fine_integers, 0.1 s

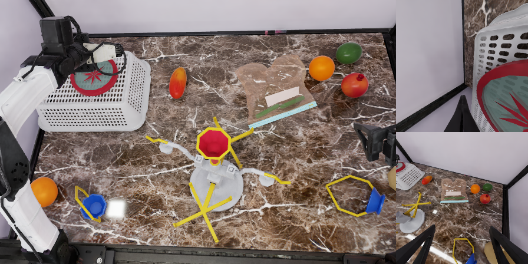R 269 -310 293, 77 27 -58, 33 -94 0, 94. L 571 383 160, 77 2 -64, -64 -1 -77, 0. Camera -6 -5 850, 41 8 -91, 4 -100 -7
26892,-30987,29347,-26251,-4430,-13512,9441,57069,38319,15957,-17100,16817,-7851,0

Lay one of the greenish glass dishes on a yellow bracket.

26892,-30987,29347,-26251,-4430,-13512,9515,57781,38066,12927,-17175,16809,-7673,0
